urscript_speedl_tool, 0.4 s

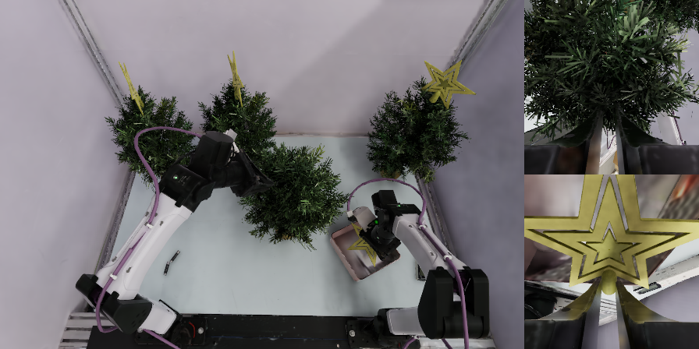R 369 909 295, 6 100 3, 78 -7 62, 18. L 6 631 386, 65 59 48, 62 -78 12, 13. Camera 980, -1 84 55, 100 1 0

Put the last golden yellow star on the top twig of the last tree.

speedl(in_tool([0.035, -0.017, -0.228, -0.06, 0.65, 0.06]), a=5) # right
rq_move(255) # right
speedl(in_tool([0.000, 0.000, 0.000, 0.00, 0.00, 0.00]), a=5) # left
rq_move(255) # left
